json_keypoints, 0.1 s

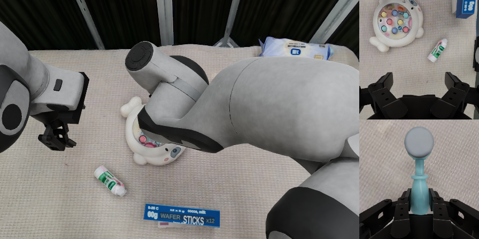R 494 -2 109, 12 -30 -95, -86 -51 5, 27. L 343 246 299, 0 -7 -100, -100 2 0, 85. Camera 153 -8 844, 37 3 -93, 6 -100 0
{"right": {"points": [480.0, 33.4, 222.3, 514.3, 9.7, 107.4, 473.6, -14.4, 109.9]}, "left": {"points": [343.2, 253.9, 419.1, 290.2, 246.8, 299.6, 395.1, 244.5, 299.2]}}

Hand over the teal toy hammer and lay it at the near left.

{"right": {"points": [467.5, 34.4, 226.5, 497.9, 13.0, 111.2, 472.0, -8.9, 113.4]}, "left": {"points": [348.9, 255.7, 410.7, 295.4, 243.4, 291.8, 400.3, 241.1, 291.1]}}
